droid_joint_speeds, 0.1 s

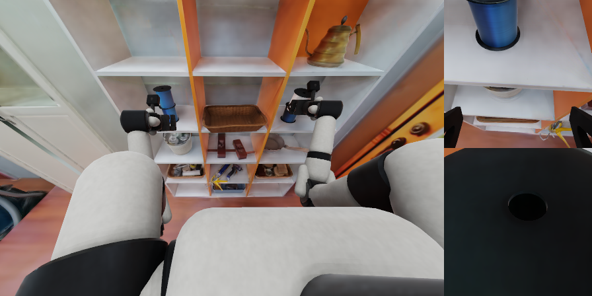R joints -13 3 21 -117 -11 63 -28, 670 -334 -168, 91 -1 -41, -2 -100 -1, 78. L joints -1 15 24 -139 10 85 -16, 560 330 -196, 81 4 -58, 6 -100 1, 89. Torso joints 638. Base. Camera 62 62 148, 70 0 -72, 0 -100 0

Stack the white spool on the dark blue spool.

[-0.36, -0.12, 0.03, 0.61, -0.08, -0.18, 0.19, 0.34, 0.00, 0.00, 0.00, 0.00, 0.00, 0.00, 0.00, 0.00, 0.000, 0.000, 0.000, 0.00]
